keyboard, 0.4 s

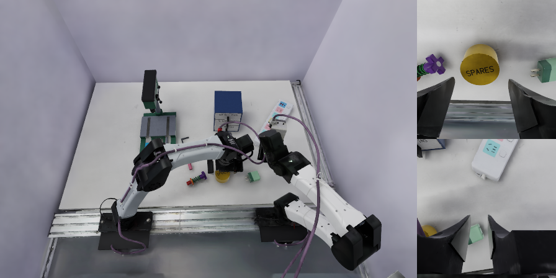R 236 808 421, 8 67 74, 99 1 -12, 27. L 71 886 369, 0 96 26, 100 -1 5, 85. Camera 954, 1 86 51, 100 -1 0

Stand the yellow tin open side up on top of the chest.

R> x1 L> f1 w1
